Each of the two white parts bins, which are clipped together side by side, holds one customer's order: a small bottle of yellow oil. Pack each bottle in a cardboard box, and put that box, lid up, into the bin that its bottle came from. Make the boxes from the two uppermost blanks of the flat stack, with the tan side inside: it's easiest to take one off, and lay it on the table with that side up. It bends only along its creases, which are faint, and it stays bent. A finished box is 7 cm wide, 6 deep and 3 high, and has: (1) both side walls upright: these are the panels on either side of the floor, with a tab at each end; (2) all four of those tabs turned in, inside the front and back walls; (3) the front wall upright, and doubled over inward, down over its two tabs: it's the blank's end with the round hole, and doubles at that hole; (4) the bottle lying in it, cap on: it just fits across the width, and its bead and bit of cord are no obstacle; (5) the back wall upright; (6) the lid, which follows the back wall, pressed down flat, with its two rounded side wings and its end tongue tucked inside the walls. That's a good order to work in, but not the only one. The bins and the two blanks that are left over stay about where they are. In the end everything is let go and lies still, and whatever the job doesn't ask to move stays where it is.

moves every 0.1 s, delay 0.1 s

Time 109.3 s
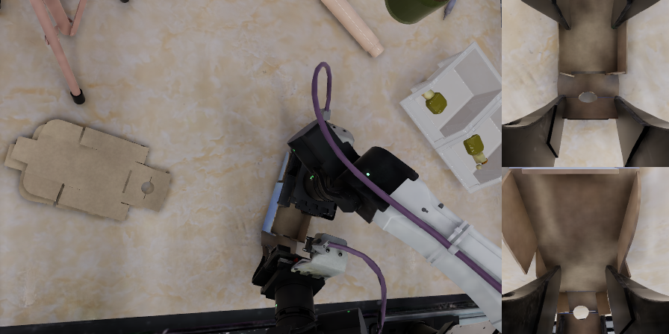C576 R561675243499600499595501469048 L554667224521570568595501469053

R500503498 L501488507503499499514
R501503499 L501488507503499499512
R501503499 L501488506503499499510
R501503499 L499492504
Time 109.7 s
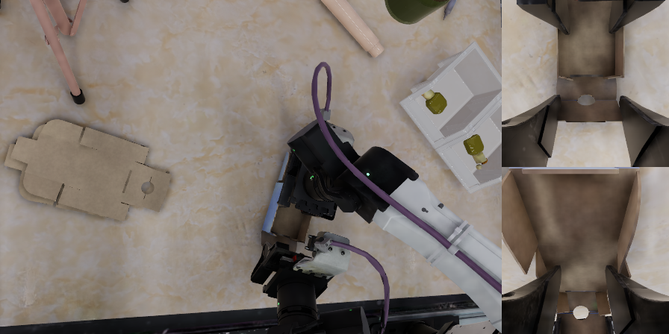C576 R561675243499600499595501469048 L555666225522569569595500469065

R500503498 L496496501
R501502499 L495499501
R501502499 L495501500501499502519
R501503499 L496502500500500502519
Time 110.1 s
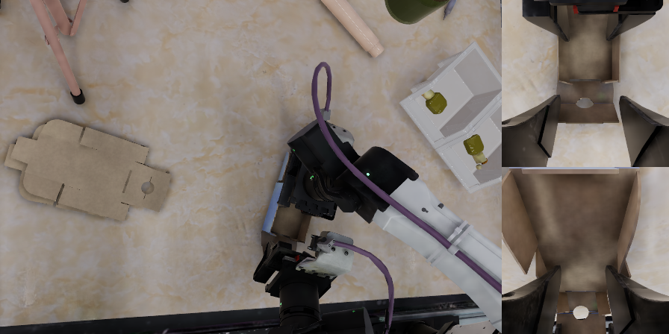C576 R561675243499600499595501469048 L555664225523568570595500470067

R500503499 L496502499500500502514
R500503499 L497502499
R501503499 L497502499
R501503499 L498502499
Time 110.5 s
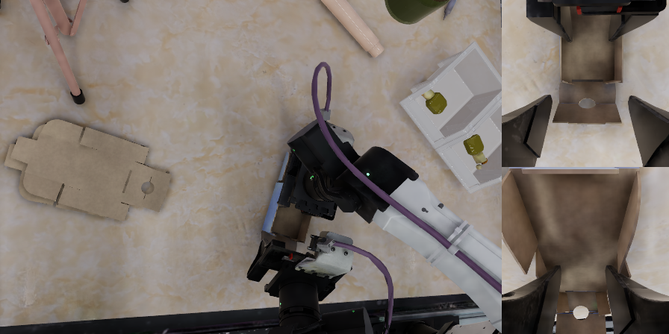C576 R561675243499600499595501469048 L555664226522568570595501470083

R501503499 L499502499
R500503498 L498503495502500499500
R500503498 L497504492505500498500
R501503498 L495507486510500497500
R501503499 L495509482512500495500
